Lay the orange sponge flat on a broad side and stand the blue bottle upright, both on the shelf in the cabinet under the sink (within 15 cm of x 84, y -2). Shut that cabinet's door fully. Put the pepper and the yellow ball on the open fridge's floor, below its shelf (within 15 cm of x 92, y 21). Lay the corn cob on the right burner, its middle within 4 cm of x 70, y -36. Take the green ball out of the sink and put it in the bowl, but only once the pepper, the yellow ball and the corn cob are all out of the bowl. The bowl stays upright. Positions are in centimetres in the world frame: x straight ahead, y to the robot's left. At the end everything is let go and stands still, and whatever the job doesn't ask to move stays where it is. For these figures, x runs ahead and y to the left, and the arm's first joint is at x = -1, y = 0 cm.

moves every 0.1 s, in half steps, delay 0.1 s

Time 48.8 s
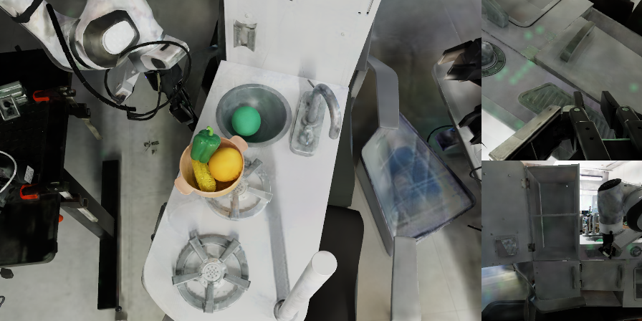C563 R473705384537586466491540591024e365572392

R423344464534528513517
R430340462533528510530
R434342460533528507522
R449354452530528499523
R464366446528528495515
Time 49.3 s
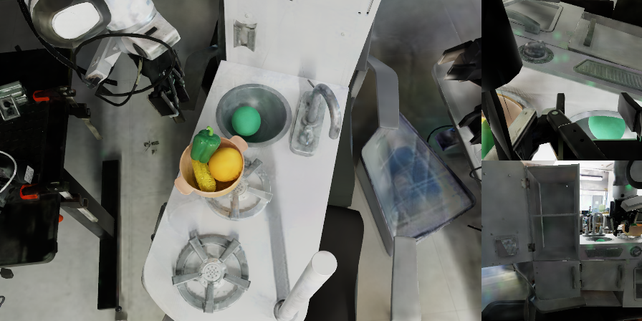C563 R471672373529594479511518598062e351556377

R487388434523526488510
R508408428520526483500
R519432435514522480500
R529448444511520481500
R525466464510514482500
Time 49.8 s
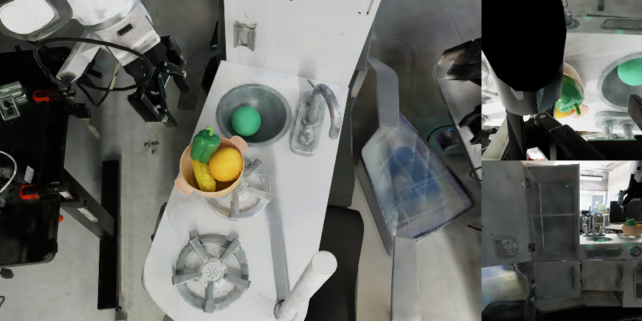C563 R476653357536592485528505596072e342551371

R519478477507510485500
R508492494505506491500
R502502504502502494500
R497508510
R495510512
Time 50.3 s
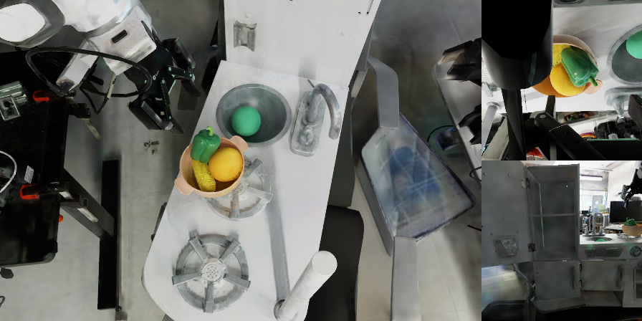C563 R479648353540590485532501595072e342551370

R495510512
R494512510
R492512512
R491510511
R489506509
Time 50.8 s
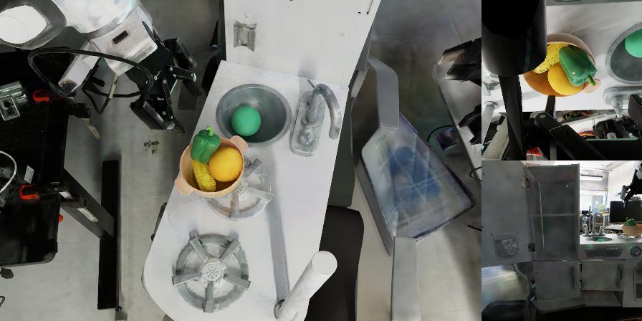C563 R479650354541590486531501595072e343551370

R490502505
R492498501
R493496499
R496494499
R496494499
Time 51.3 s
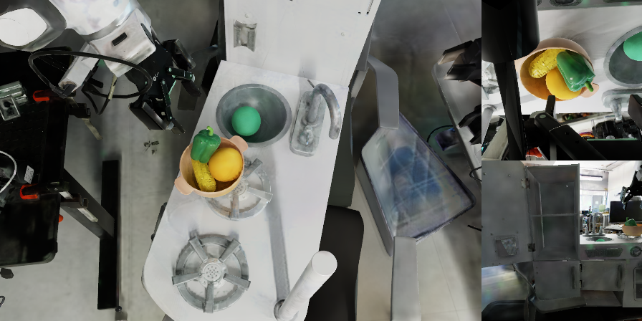C563 R479650354541590486532500595072e343551370

R496494502
R497498500
R497500500
hold
hold
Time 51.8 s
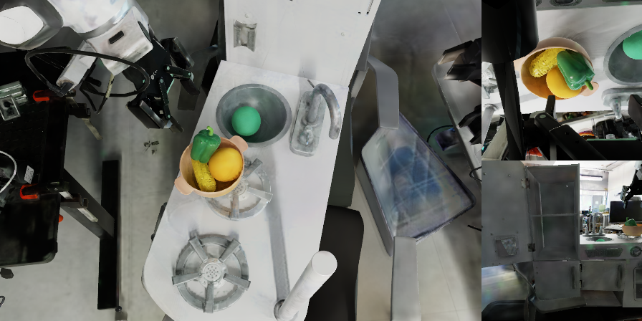C563 R478650354542590486532500595072e343551370

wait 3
R510520495
R521542491
R530560486
R540568484
R544566482
R543548484
R544538485
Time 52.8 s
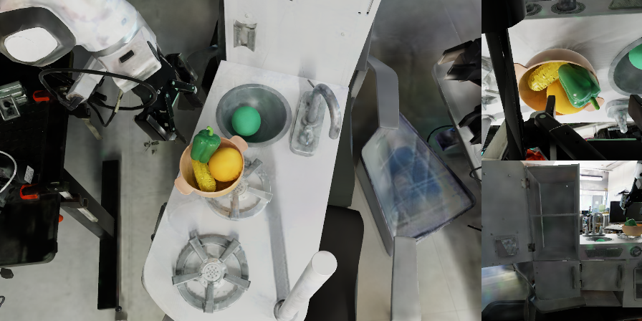C563 R479660353540591486532501595072e347554370

R542528488
R539526488
R539524488
R536524488
R533520489
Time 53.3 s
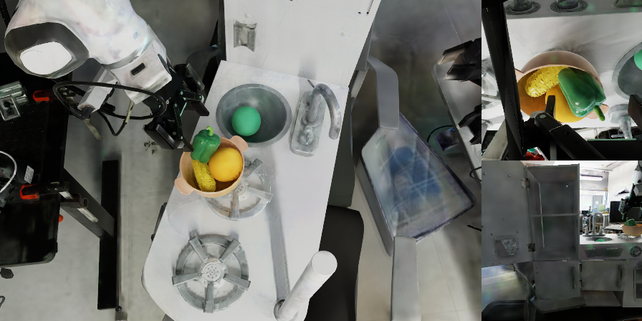C563 R482664353540591486532501595072e351556370

R533520489
R533520489
R532518490
R531514492
R528510492
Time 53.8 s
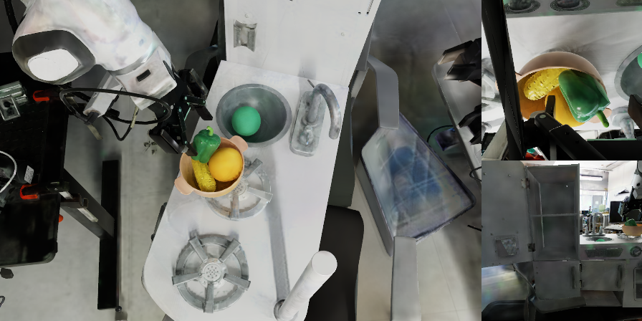C563 R483666352540591486532501595072e353558370

R528508492500500497460
R525506492500500497460
R525506492500500497460
R522506492500500497460
R517506496501500498460
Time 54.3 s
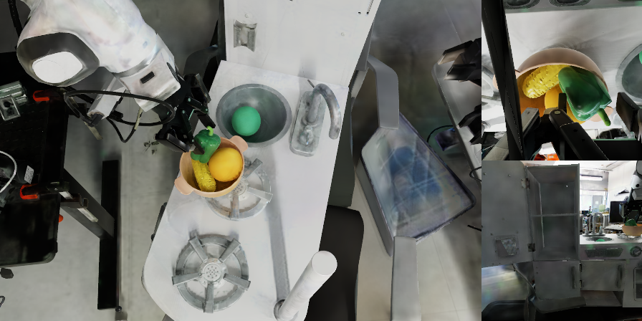C563 R485667351541590486532501595047e354558369

R508504499501500498460
R503504503502500501461
R499502504502500501461
R496500505502500501461
R495500503
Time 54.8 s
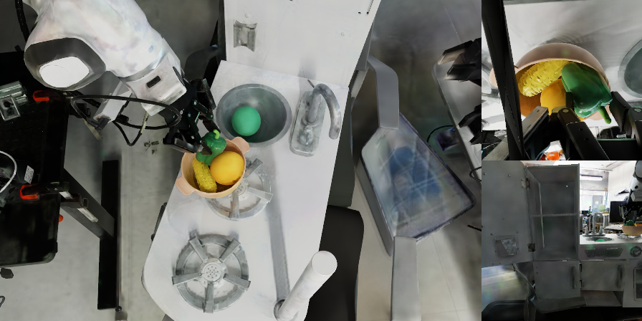C563 R487667351542590486532500595038e356560369

R495500503
R495500503
R494500500
R494500500
R494500500
R494500500
R494500500
R494500500
R494500500
R494500500
R494500500
R494500500
R496500499
R496500499
R496500499
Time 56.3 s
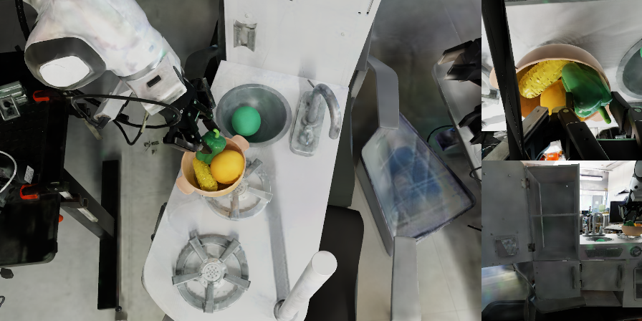C563 R487667351541590486532500595038e356560369

hold
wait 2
R496484502
R495470503
R494442508
R491416514
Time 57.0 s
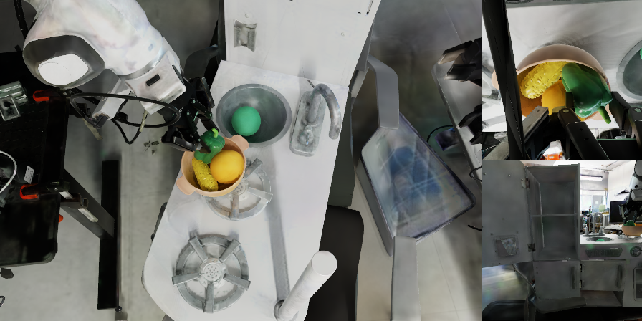C563 R486666351540590486532500595038e355559369

R482420540500498500490
R474434565502496501490
R471456575
R470484585503496503490
R469502586505498504490
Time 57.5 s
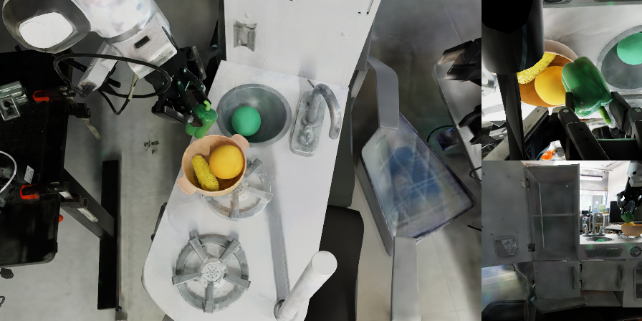C563 R482655361539591488529500596038e348554371

R470512588503498505490
R480508564
R481506565503500503490
R480506567503500503490
R478508578
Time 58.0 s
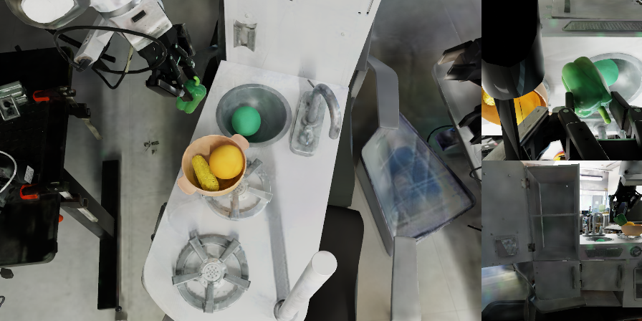C563 R477658375535593491525499597038e346553374

R484504562503502500490
R486506566503502500490
R489508569
R488512579501502498490
R494508563
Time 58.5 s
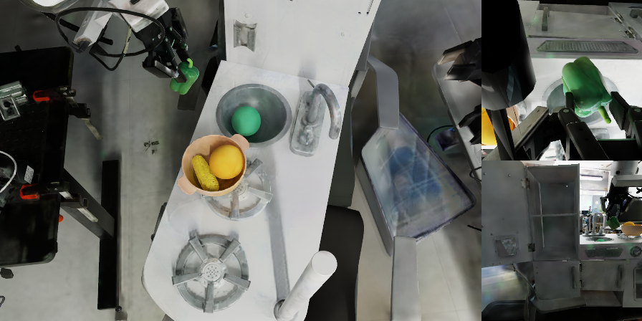C563 R473662390533594495523497597038e345553377

R500512565500500497490
R507516566
R511522577497502495490
R515520563497502495490
R521526568496502492490
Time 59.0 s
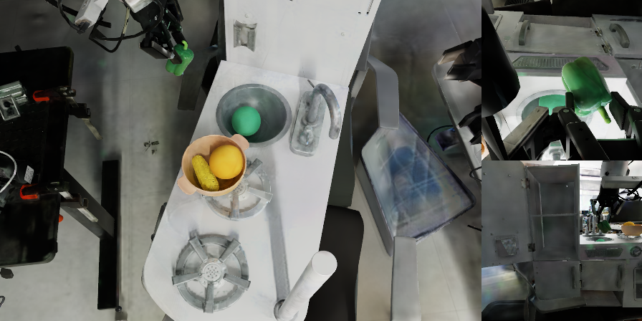C563 R469665404532595496521497598038e346553380

R532528571496502489490
R539530580496502486490
R543522567499502486490
R553526571499502483490
R560528572497502482490
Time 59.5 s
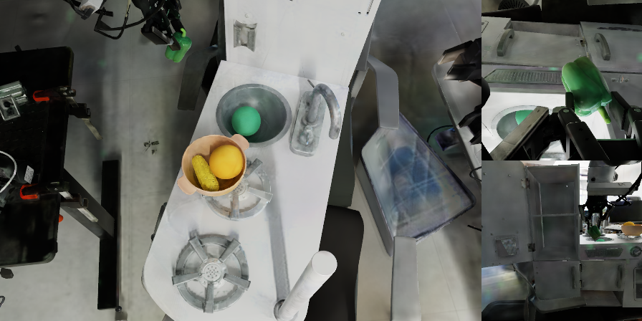C563 R468670416533594495520498598038e348555385

R564532583497502479490
R558526567497502482490
R561530573497500482490
R565532575498500480490
R570534585498500477490
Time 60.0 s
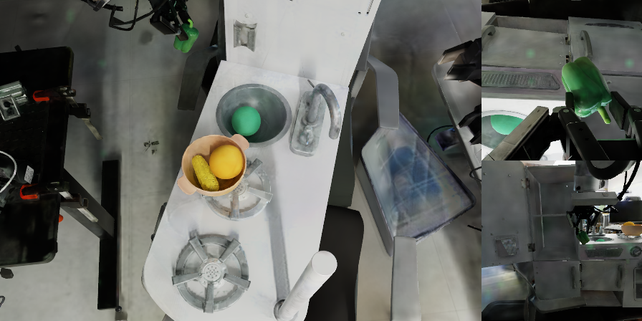C563 R472675428538592493520500598038e353560392

R563528571498500480490
R569534574498500477490
R577536573497498476490
R583540581496498473490
R574534568498498477490
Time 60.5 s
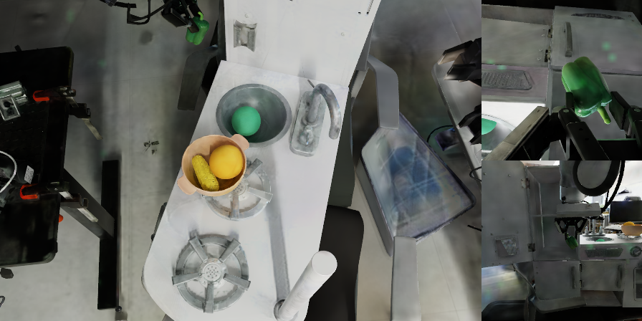C563 R477680438543590491519500598038e357566399

R581538566498496475490
R590542563498492472490
R602546565497492469490
R586538557499492473490
R591542556499490473490
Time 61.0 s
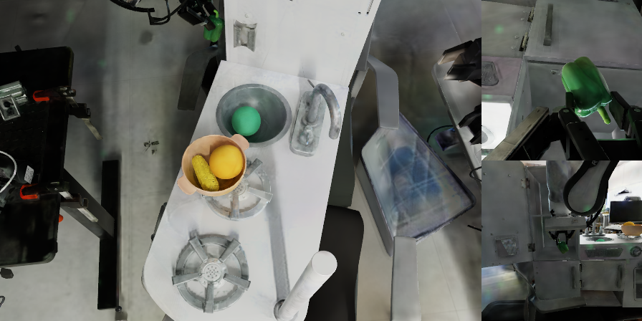C563 R486687446552585490518501598038e363576407

R598540554499488470490
R610542556497488466490
R592536549499490470490e531606547
R596534550500486469490
R601530551500484466490
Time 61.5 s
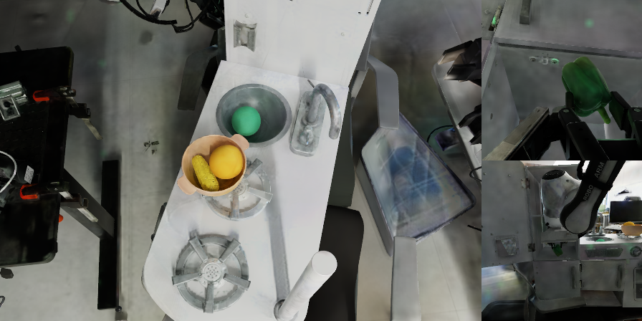C563 R499695451562578490514502599038e369591413

R606524551500482466490
R589520546502484470490
R579520549500482472490
R571516547501482474490
R565512544502484476490
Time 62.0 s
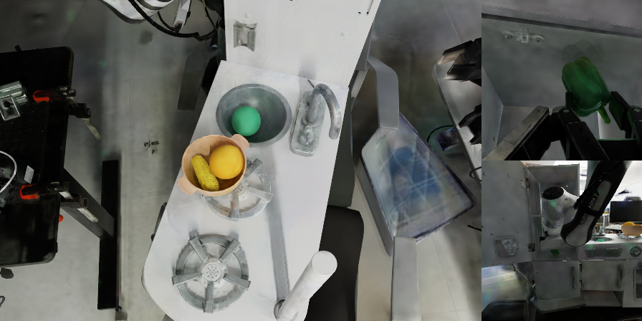C563 R512698452572569491510502599038e373605416

R558510543502484479490
R550510540504484480490
R539508538503486484490
R531512537504486485490
R525516539503488487490
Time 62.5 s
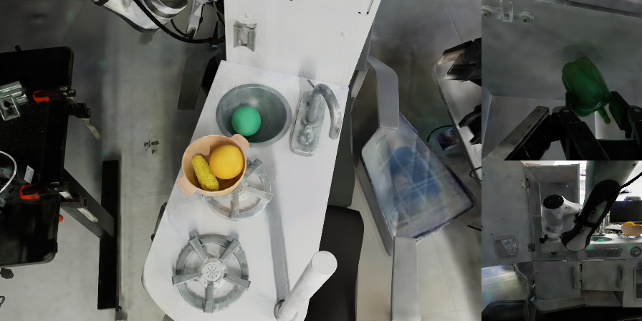C563 R519699453576565493508502600038e375613415

R522518539503488487490
R520520538503488490490
R519518537503488490490
R513518534504490493490
R508520533504490493490
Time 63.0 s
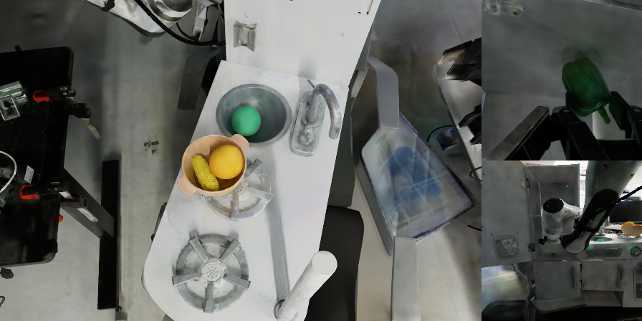C563 R522699454578562494506502600038e376618414

R504520532502490494520
R503520531502490494520
R501520530502492494520
R501518530502492494514
R504508529502492494505
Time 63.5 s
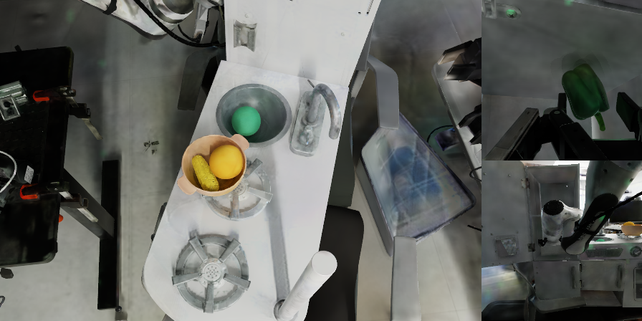C563 R522702455578562495505502600058e377620413

R506498524502492494500
R507490514502496494500
R506488505
R503490500
R500494497
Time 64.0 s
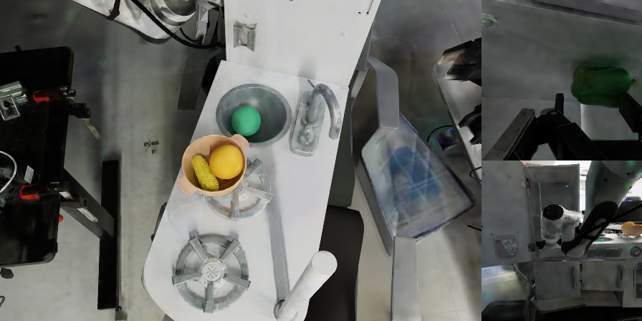C563 R523702458580560498502500600057e377624413

R498498499
R496502499
R496502499
R496502499
R496502499
R496502499
R496502499
R496502499
R497502497
R497502497
R498500496
hold
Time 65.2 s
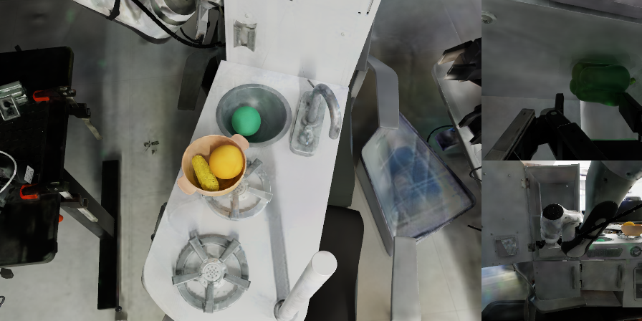C563 R523702458580560498502500600057e377623413

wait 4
R486492498500502506500
R476488498501504508500
R449478496501506514500
R423472495502510523500
R404466492502512528500
